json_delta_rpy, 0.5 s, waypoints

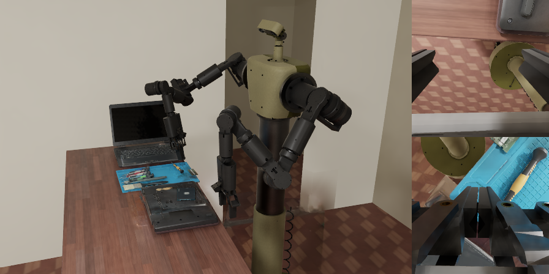R 395 -176 49, -15 20 -97, 78 63 0, 1. L 400 413 68, -5 -1 -100, 0 -100 1, 78. Camera 941 1679 852, -32 -88 -34, -94 34 0

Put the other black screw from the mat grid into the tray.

{"right": {"position": {"x": -4.9, "y": -4.3, "z": -22.0}, "rotation": {"roll": 0.6, "pitch": 0.4, "yaw": -0.1}, "grip": 0.21}, "left": {"position": {"x": 1.0, "y": -2.0, "z": 1.0}}}
